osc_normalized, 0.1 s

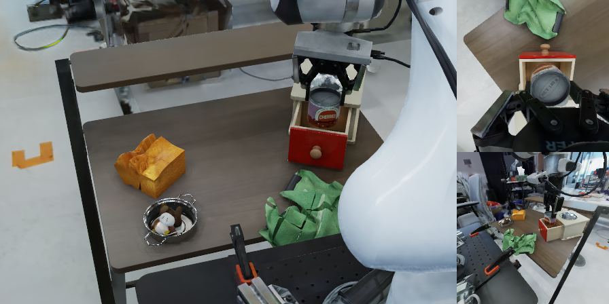R 615 -99 150, -2 1 -100, 44 90 0, 66. Camera -364 319 898, 74 -17 -65, -22 -98 0

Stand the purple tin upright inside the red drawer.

[-0.002, 0.000, -0.057, 0.000, 0.000, 0.000, -0.49]
